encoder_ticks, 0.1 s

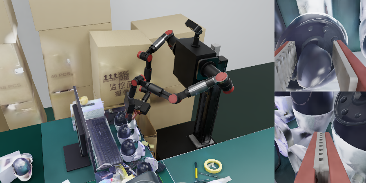R joints -22 115 85 61 -16 -64 -1, 493 46 106, 73 63 -27, 65 -76 -1, 0. L joints -144 -111 143 -50 -27 86 135, 549 51 161, 20 -11 -97, 16 98 -8, 31. Camera 957 1411 1335, -28 -78 -56, -94 34 0
1795,3353,3016,2737,1868,1320,2034,0,412,789,3680,1481,1746,3027,3582,31

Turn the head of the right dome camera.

1806,3357,3020,2748,1877,1338,2028,0,415,780,3674,1484,1760,3029,3513,26
